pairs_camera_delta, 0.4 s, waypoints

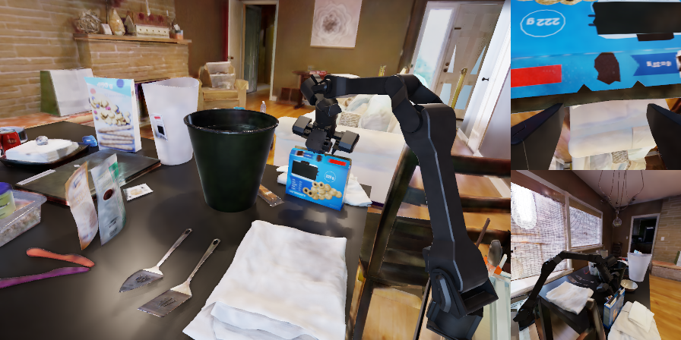R 214 -69 890, 15 54 83, -84 -37 40, 58. Camera 476, 4 -91 -41

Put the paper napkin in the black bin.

position x=+5 y=-22 z=+2 rotation rx=+1.8 ry=-0.1 rz=+6.6 grip=-1
